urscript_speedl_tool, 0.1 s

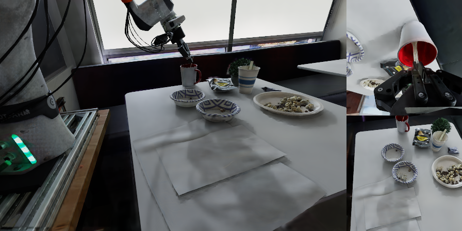R 79 154 909, 46 88 -12, 25 0 97, 10. Camera 287, -3 46 89, 100 6 0

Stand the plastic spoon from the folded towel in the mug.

speedl(in_tool([0.000, 0.000, 0.000, -0.02, 0.03, 0.01]), a=5)
rq_move(255)
